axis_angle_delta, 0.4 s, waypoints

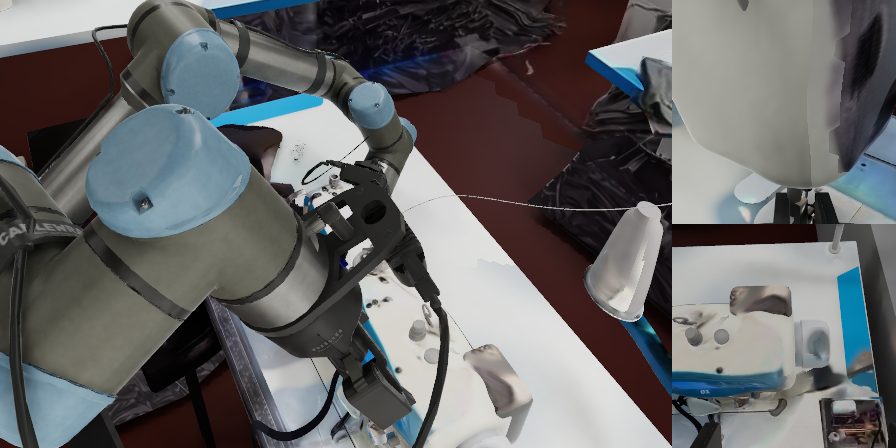R 382 -358 424, 49 -1 -87, -2 -100 0, 88. L 533 85 23, -73 -61 -31, -65 76 0, 17. Camera 213 -643 921, 29 65 -70, 91 -40 0

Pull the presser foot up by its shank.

left position: 0.0 0.0 0.1; rotation: -0.01 -0.99 0.17 0.2; gripper: 0.0
